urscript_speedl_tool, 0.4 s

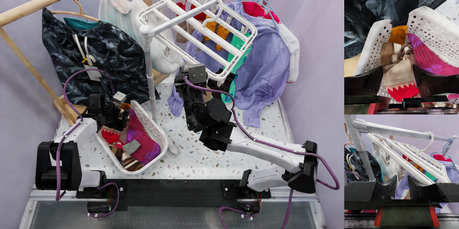R 52 512 446, -14 -24 96, 99 -11 11, 33. L -254 910 472, 24 79 56, 91 1 -41, 86. Camera 957, 1 87 49, 100 -1 0

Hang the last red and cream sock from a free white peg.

speedl(in_tool([-0.002, -0.001, -0.001, 0.01, -0.01, -0.01]), a=5) # right
rq_move(159) # right
speedl(in_tool([-0.001, 0.001, 0.001, 0.00, 0.01, 0.00]), a=5) # left
rq_move(0) # left
